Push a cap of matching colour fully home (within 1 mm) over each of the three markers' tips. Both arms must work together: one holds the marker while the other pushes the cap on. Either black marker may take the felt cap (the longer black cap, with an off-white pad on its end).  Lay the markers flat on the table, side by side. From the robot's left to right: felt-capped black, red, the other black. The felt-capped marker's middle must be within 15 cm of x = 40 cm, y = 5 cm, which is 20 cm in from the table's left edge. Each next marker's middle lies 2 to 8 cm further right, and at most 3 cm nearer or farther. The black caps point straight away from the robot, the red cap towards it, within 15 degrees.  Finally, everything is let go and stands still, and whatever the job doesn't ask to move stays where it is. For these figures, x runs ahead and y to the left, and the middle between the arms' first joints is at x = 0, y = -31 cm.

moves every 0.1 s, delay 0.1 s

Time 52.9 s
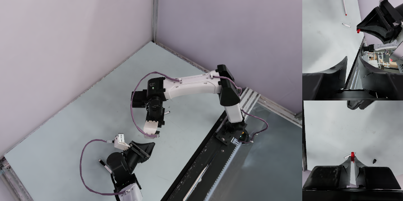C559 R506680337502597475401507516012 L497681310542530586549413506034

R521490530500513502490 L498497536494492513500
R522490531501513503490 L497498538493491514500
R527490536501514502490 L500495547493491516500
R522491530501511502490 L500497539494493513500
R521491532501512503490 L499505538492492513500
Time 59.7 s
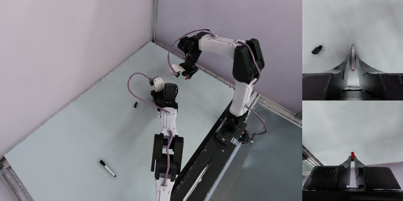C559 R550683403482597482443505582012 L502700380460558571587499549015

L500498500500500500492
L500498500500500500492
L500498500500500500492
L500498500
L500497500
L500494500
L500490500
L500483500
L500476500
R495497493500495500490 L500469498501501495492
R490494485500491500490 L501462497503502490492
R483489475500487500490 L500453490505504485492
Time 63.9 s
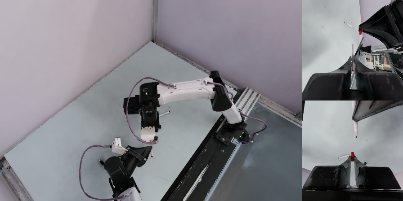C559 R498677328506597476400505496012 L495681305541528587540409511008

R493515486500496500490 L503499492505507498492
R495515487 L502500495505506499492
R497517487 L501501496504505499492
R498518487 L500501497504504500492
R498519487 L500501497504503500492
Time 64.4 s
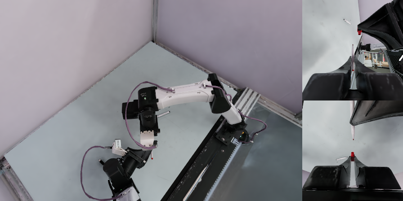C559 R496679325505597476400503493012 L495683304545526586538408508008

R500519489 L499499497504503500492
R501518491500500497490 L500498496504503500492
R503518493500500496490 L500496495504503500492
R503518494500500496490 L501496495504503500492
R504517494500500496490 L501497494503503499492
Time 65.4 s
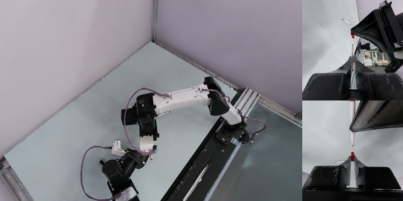C559 R496684322507597476400505492012 L495683303547523585537407504008

R500498500
R500498500
R500498500
R500498500
R500498500
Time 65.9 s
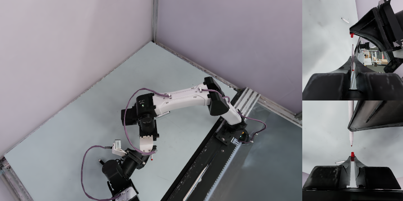C559 R496684322507597476400505492012 L495683303548522585537407503008

R500498500
R500498500
R500498500 L499500502
R500498500 L498499502
R500498500 L498499502
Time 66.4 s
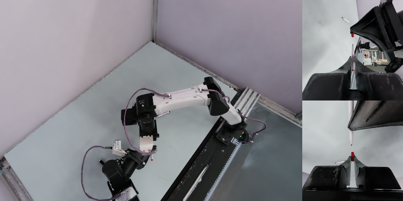C559 R496684322507597476400505492012 L496683302548523585537407504008

R502499496498500500490 L498499502
R503500493497500500490 L499499502
R504501491496500500490 L499499502
R503500489497500501490 L499499502
R501497488 L499499501
R499494487
R499492487
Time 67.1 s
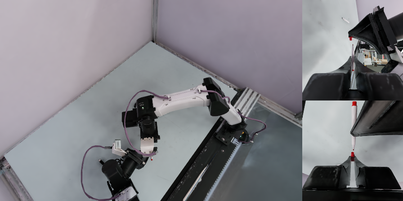C559 R497686319509596474401507492012 L495683303548523585537407504008

R499492491
R499492494
R499492497
R499492498
R499492498
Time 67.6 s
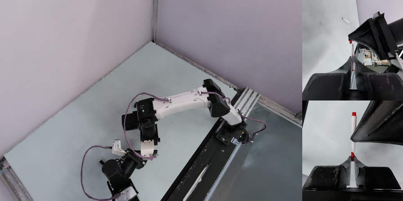C559 R497686317509596473401507492012 L495683303548523585537407504008

R499492498
R499492498
R500492498
R500495499
hold
hold
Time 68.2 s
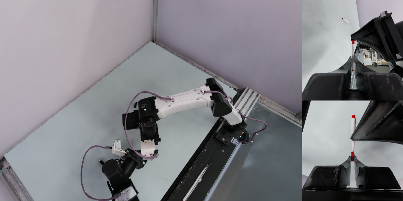C559 R497684316506596473400504492012 L495683303548523585537407504008

R500503501
R500503501
R500503500
R500503501
R500502500
R500502501
R500502500
R500502500
R499502501
R498502502
R498502501
R498502501
R498502501
R498502501
R498502501
R498502501
R498501501
R499501501
hold
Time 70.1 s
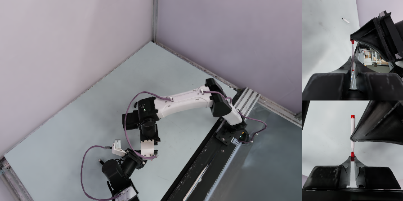C559 R497684316506596473400504492012 L495683303548523585537407504008

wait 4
R500499499
R501499497
R501499496
R501499496
R501499493
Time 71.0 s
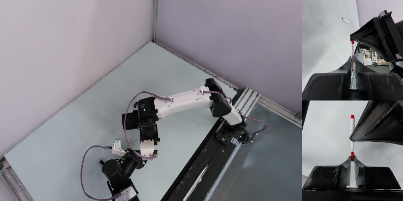C559 R496684316506596473400504492012 L495683303548523585537407504008

R501499490
R501500489
R502500488
R502500485499500499490 L499499502501499501492
R502500481498499499490 L497499503
R502500479 L497498504501498502492
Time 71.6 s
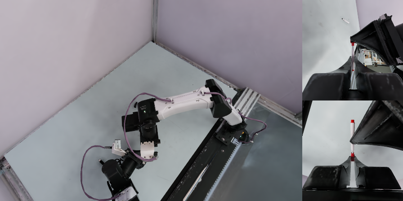C559 R497684314506596473400504492012 L495683303548522585538407503008

R503500479497499500490 L496499504
R503500479497499500490 L496499504
R502500480497498500490 L496499504
R503500477496498500490 L495498505502498502492
R503500475495497500490 L494497506502497503492
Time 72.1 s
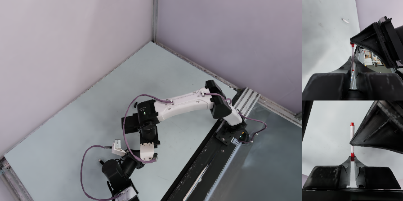C559 R497683314506596474400505493012 L495683303548522585538407503008

R503500475495497500490 L494497506502497503492
R503500476495497500490 L494497506502498503492
R503500476494497500490 L495497506502498503492
R503500476494497500490 L495497506502498503492
R502500481495498500490 L496498504502498502492
R502500486496498500490 L496498504501498502492
R501500494497500499490 L497499503501498502492
R500501497 L498500502501499501492
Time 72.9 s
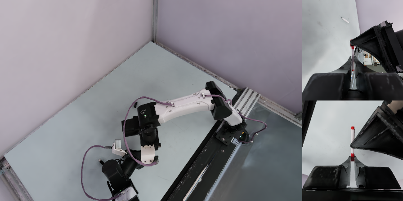C559 R497683311507596474400505492012 L496683303548522585537407503008

R500501500498500500490 L498500502
R499501500 L499500501
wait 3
L499500501
L499500501
L499500502
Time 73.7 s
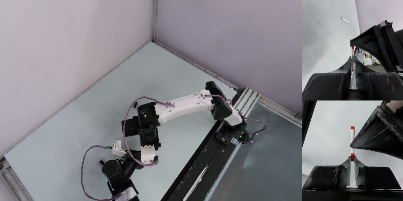C559 R497683311507596474400505492012 L496683302548522585537407503008

L498500502
L498500502
L499500502
L499499502
hold
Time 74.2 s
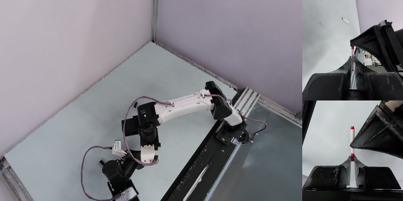C559 R497684311507596473400505492012 L495683302547522585537407503008

hold
hold
L500499501500501500530
L499499501500501500530
L498499501500501500526
R499499510506501501490 L500501497498502498500
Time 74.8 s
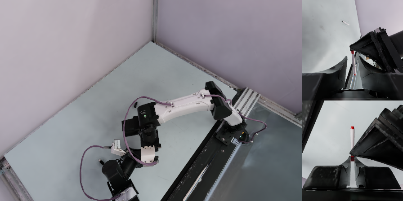C559 R498684308508594467401506491012 L494682304545521586540408502036

R497499515508501501490 L496501495496502497500
R497499514508501501490 L491499494496502497500
R497499514507501501490 L483496494496502497500
R497499511506501501490 L478494492497502497500
R498498509504501501490 L477493492495503502500
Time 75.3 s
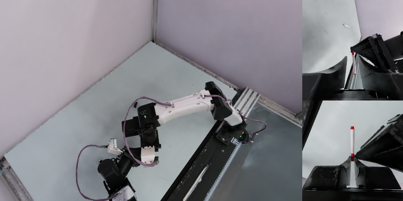C559 R498684309508595470401505491012 L489681305544522587541409502037

R498498507503501501490 L481495491492504506500
R498498508 L480496493489505510500
R499498508 L476499495487505512500
R499498507 L478505493486503510500
R499497507499504500490 L477510493484502509500
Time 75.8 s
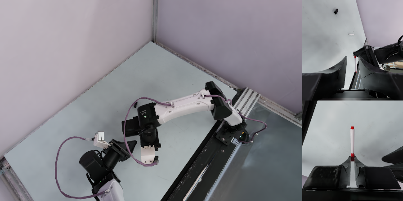C559 R497684311507596473400505492012 L474674309539529587557418502037

R499496508498508499490 L478516494483502507500
R499495507498510499490 L474517497483502508500
R497493506497515499490 L470515500483501509500
R495491505496518499490 L470515500483501510500
R494489504495519499490 L471514500484501509500
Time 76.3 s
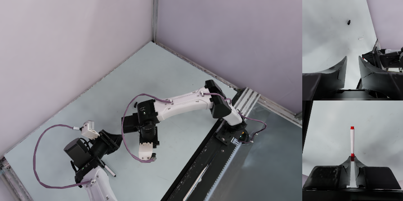C559 R497684314506596473400506500012 L459672315530545584573432510037

R490489501495521499490 L471515500484501510500
R489491498494521498490 L470516500484501509500
R489493494494521497490 L470516500484501510500
R490500491493521496490 L470516501484501510500
R491504490493522495490 L471517501484501510500
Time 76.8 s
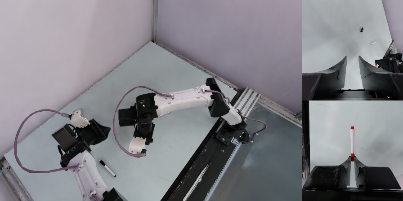C559 R492678315496595470403504524012 L441672324516558580587453517037

R490504489493522495490 L472517502484501510500
R487503488493522496490 L472520503484501510500
R487503487493522496490 L473521504484501510500
R488504486493521496490 L474523503484501510500
R487505484492523496490 L475527504484502511500
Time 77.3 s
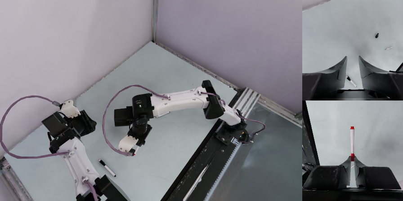C559 R488678313493595469411508545012 L425673330501566575593472523037

R486505483492524497490 L477530504483502513500
R486505485493521498490 L486529502484502510500
R483504482493523499490 L494533498484502510500
R479504479492525500490 L500535495485502510500
R476506476492528500490 L505529493487503506500
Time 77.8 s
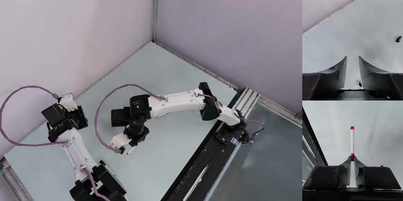C559 R485679311488594468426513566012 L412678335486573567596494527037

R475507475492529500490 L507524493490503502500
R475508474493530500490 L510523491491503498500
R475508475494530500490 L511522490492503496500
R474508476494531500490 L512520491493503495500
R473508476494531501490 L513519491494503495500
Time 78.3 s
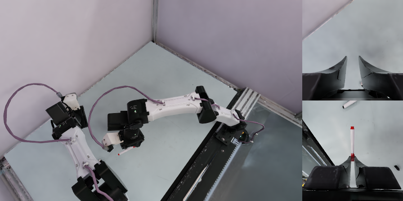C559 R480680305481593468453520586012 L410680336480574564596504527037

R473510477494531501490 L513518491494502495500
R474510477495531501490 L513516492494502495500
R473511477495531501490 L511511494496502496500
R473511477495531502490 L508506497498501497500
R474512478495531502490 L505502499
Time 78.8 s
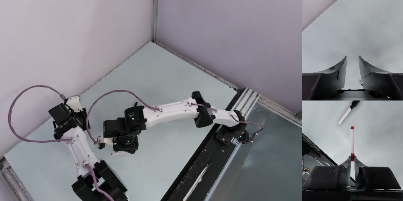C559 R474683298473593473486524596012 L413685334483578560597502525037

R475513480495532502490 L502499500
R475514480495532502490 L501497501
R475515481494532503490 L500497501
R475516481495532503490 L500497501
R476517482495532503490 L499497501
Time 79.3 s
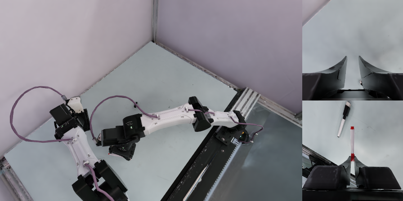C559 R469688293468593481521527594012 L414686333484579559597501524037

R480522485495531502490 L499496501
R482523487495528502490 L499496501
R484519489496523502490 L498496501
R486517492497519502490 L498496501
R487517492498516503490 L498496501
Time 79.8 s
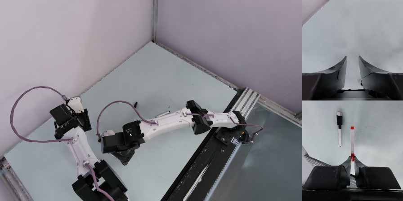C559 R466693290465593488550529582012 L414686333485579560597500524037

R489517492498514503490 L498496501
R490517493499512503490 L499496501
R492517493499508502490 L499496501
R492515494500505503490 L499497501
R493514494500503503490 L499497501
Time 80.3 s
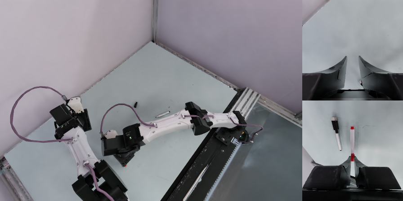C559 R464696289463593492561531573012 L414686333485579560597500524037

R494515495500502502490 L499497501
R495512495 L499497501
R494510495 L499497501
R495511495 L499497500
R495511495 L499497500
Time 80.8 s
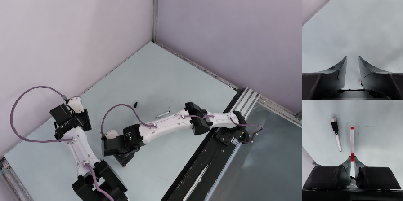C559 R464697289463593492562531572012 L414686333485579560597501524037

R496510495 L499498500
R498508496 L499498500
R498505498 L499498500
L499498500
R499499502 L500498500
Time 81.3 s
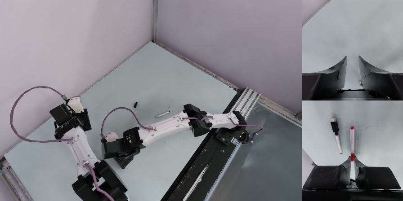C559 R463700287462592492562532572012 L414686333485579560597501524037

R500498502 L500498500
R500498502
R500498501
R500498501 L500498500
R500498501 L500498500
R500498501
R500498501
R500498501
R500498501500500500514
R501498501500500500505
R501497501500500500510
R501497501
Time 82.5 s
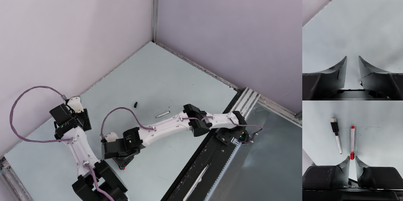C559 R463700287461592492562532572019 L414685333484578560597501524037

R502494501500500500511
R502491501500500500509
R503485502500500500507
R504479502
R504470504501496501506
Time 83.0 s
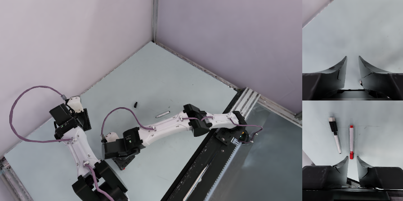C559 R464700287463593493562531572029 L414685333484578560597501524037

R504461506502492502506
R509453514503488503505
R517453521504485502500
R521458523504485501500
R524459528503485501500 L505499503499502500500
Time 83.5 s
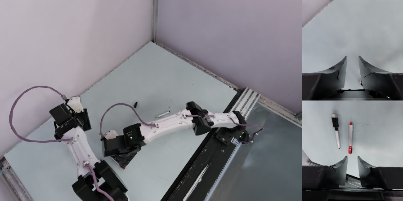C559 R467693290465593493556526579035 L414685333484578560597501524037

R526463530503485502500 L510497506499503500500
R530469531503484501500 L514496508499504500500
R528470532502483502500 L523493514499506500500
R524470531502483504500 L529490518499508500500
R524472530502482505500 L533487519500509500500
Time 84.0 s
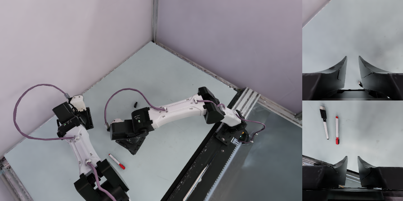C559 R478685304470595494545519587035 L418685336486579560598501521037

R525475531502482505500 L535483522500509500500
R525476531502482505500 L537481523500508501500
R524477531501482505500 L537480524501508501500
R525480531502482504500 L539483524500508500500
R526482531502482504500 L539485523500507500500
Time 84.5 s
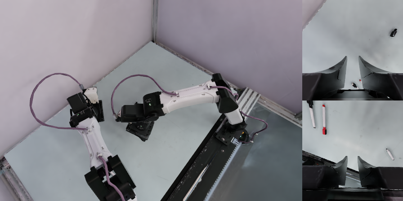C559 R490680317472596494531515594035 L431682345493578562599501510037

R527484530502482504500 L537486522499506500500
R528485531502482504500 L537492522499506500500
R527486532502482504500 L538498521497506500500
R526487531502482504500 L537504521497506499500
R527490531502481503500 L537511521495506499500
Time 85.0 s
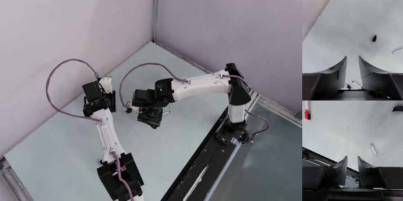C559 R501677331474596494515511598035 L446673355498576566600502500037

R529492531502481503500 L537521521494506498500
R530494531502481502500 L537529519493505498500
R530496531502481502500 L537536517492505498500
R530497530502481502500 L536537518492506499500
R531500529502481502500 L534535520494506499500
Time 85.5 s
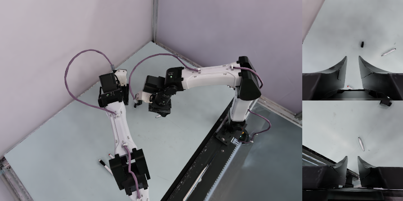C559 R512676346475597494499506600035 L461673364505575566600502491037

R522499517501485502500 L522531513494504500500
R517501514501485502500 L517536507494503499500
R513503511500485503500 L512538504494503500500
R515507511500486502500 L510539506495503500500
R514506512500488503500 L509543506495503500500
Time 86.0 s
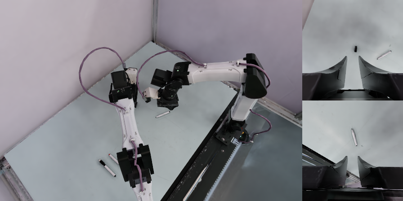C559 R521678355479597494485503599035 L470676369509576565599502484037

R509502511500490504500 L511545506495504500500
R504502506500490505500 L510543504495504500500
R501503502500491504500 L507540503495504500500
R500505500499491504500 L504539502495504500500
R500505499499492504500 L503539501495505500500
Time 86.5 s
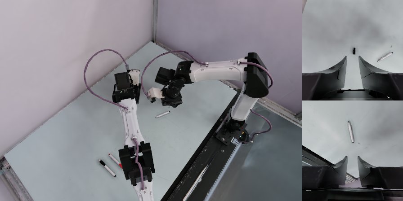C559 R525682359480598494475501597035 L473682371510576564598501483037

R500506500499492504500 L504539501496505500500
R501505499499493503500 L504537501496506500500
R499502499499495504500 L504535500496505500500
R498500498498496504500 L504529501496505500500
R499499498498497504500 L503528500497504500500
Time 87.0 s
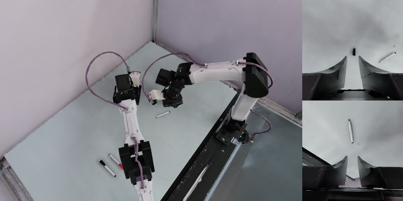C559 R526684360480598494470500595035 L473685371511577563598501481037

R499498497498498503500 L503528500496504500500
R499498496498498503500 L503527500496504500500
R499498496498498503500 L503526499496503500500
R499498496498498503500 L503523499497503500500
R499497497498499503500 L502513500
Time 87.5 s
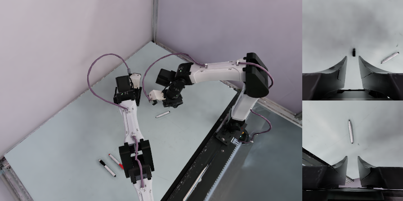C559 R526684360479598493469500595035 L473690371513578561598500479037

R499498499 L502503501
L502500501
hold
hold
hold
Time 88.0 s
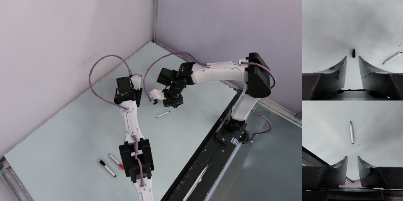C559 R525683360477597492468500595035 L474692372514578561597501477037

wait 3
L499498500
hold
hold
L500503500
L500508501
L500513501
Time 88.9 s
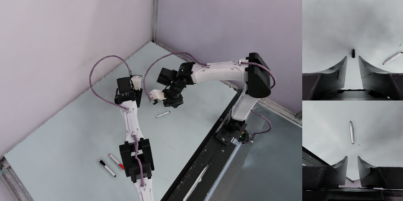C559 R525683360477597492468501595035 L474693371514578560597500477037

L499515501
L499516502
L499516502
L499512503
L499511503
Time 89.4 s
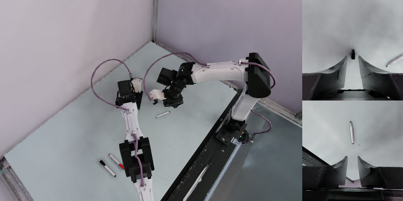C559 R525683360477597492468501595035 L474698371514579560597500477037

L499508502
L499505502
L500505501
L500505500
L500505500
